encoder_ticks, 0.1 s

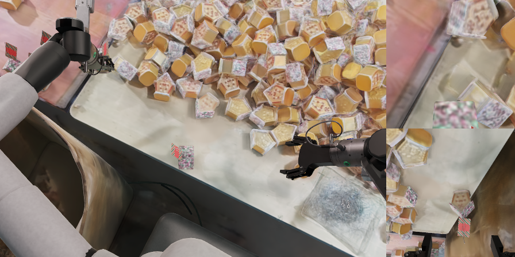R joints 102 42 -117 -90 -126 -14 -55, 411 -51 210, -12 57 -81, -98 -20 0, 65. L joints -82 73 100 -74 -139 47 45, 440 530 118, 19 10 -98, 49 -87 0, 44. Camera 106 55 1101, 28 14 -95, 45 -89 0
3208,2529,719,1022,610,1889,1419,65,1114,2878,3181,1201,466,2588,2555,44

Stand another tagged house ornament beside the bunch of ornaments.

3208,2529,719,1022,610,1889,1419,66,1129,2860,3177,1237,380,2520,2627,0
